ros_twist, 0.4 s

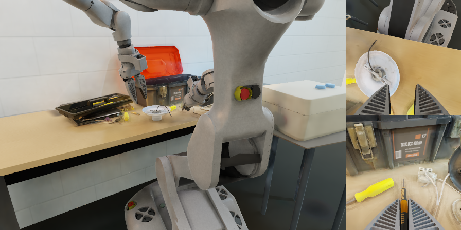R 579 -111 25, 80 1 -61, 1 -100 0, 13. L 488 157 131, 10 -22 -97, -40 88 -24, 46. Camera -496 372 406, 88 -34 -34, -36 -93 0

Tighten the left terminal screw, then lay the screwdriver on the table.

right_twist: {linear: {x: 0.001, y: -0.002, z: -0.010}, angular: {x: 0.00, y: 0.00, z: -0.01}}
right_gripper: {position: 0.000}
left_twist: {linear: {x: 0.000, y: 0.000, z: 0.000}, angular: {x: 0.00, y: 0.00, z: 0.00}}
left_gripper: {position: 0.048}
